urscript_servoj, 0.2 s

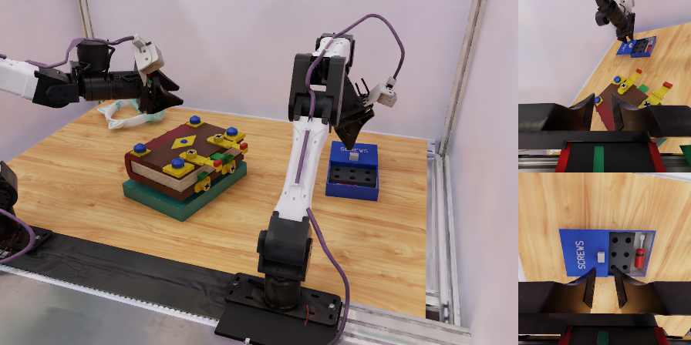R joints 1 141 138 -83 30 82, 487 -352 97, 7 -50 -86, -99 -13 0, 35. L joints -47 67 41 20 -1 34, 290 22 256, 68 -72 -11, -65 -53 -54, 34. Camera -556 -440 623, 81 26 -52, 30 -95 0
servoj([0.0235, 2.4655, 2.4147, -1.4445, 0.5232, 1.4387]) # right
rq_move(155) # right
servoj([-0.8261, 1.1758, 0.7199, 0.3521, -0.0118, 0.5894]) # left
rq_move(158) # left

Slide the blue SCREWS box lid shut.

servoj([0.0374, 2.5485, 2.5536, -1.5219, 0.6008, 1.4701]) # right
rq_move(152) # right
rq_move(155) # left
